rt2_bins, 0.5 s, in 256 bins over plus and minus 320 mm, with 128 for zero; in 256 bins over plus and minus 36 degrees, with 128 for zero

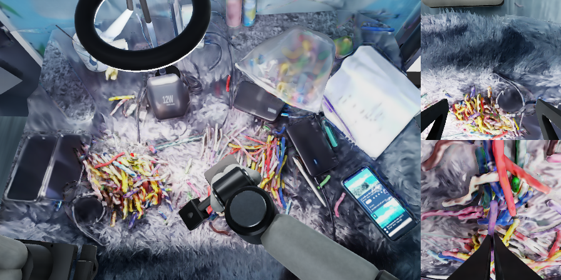R 465 -99 36, 10 -14 -98, 80 60 0, 3. L 306 174 154, 3 -2 -100, 2 100 -2, 89. Camera 310 -79 683, 38 6 -92, 5 -100 -5

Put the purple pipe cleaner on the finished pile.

0 128 128 128 128 128 128 255 128 128 128 128 128 128 2
